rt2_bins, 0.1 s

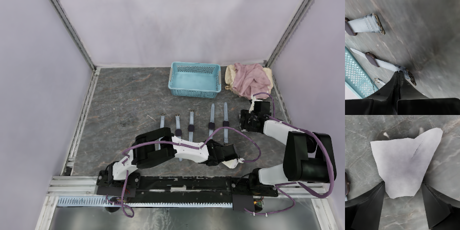R 305 -321 18, 54 -5 -84, -11 -99 -1, 58. L 204 -135 16, 58 -30 -76, -67 36 -65, 2. Camera -128 25 869, 50 6 -87, 6 -100 -3

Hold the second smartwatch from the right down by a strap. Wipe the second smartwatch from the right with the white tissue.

0 128 128 130 128 128 129 97 128 128 128 128 128 128 247
